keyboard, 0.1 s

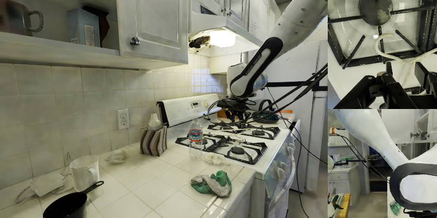R 413 238 849, 18 95 24, -63 -8 77, 40. Camera 352, 0 16 99, 100 3 0

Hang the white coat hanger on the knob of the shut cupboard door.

> d4 f5 w10 i1 e2 j1
